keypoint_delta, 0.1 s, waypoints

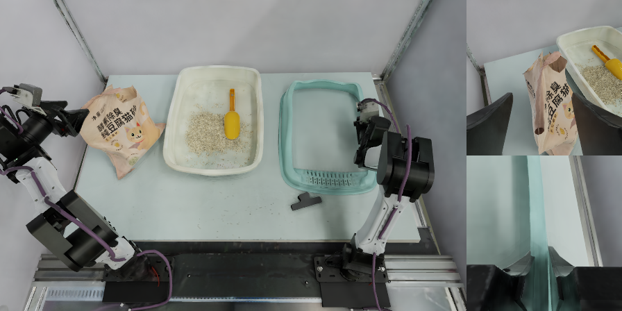R 459 913 644, 28 38 88, 92 -38 -12, 12. L -450 639 538, 40 4 92, 92 0 -40, 68. Camera 949, -2 86 51, 100 3 0

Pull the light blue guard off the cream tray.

R502499500461516505538484495 L499499500505503498497501503
